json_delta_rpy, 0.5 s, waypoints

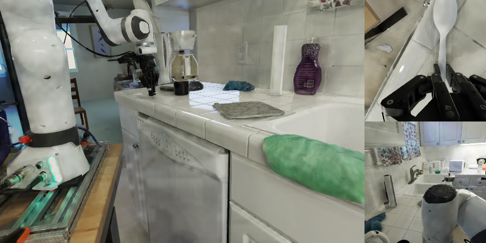R 273 404 26, 7 -2 -100, 55 84 2, 12. Camera 271 -630 185, 13 95 -29, 99 -14 -5

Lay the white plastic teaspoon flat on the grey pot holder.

{"arm": {"position": {"x": 139.1, "y": -125.3, "z": 23.5}, "rotation": {"roll": -0.9, "pitch": 0.4, "yaw": 15.1}, "grip": 0.00}}
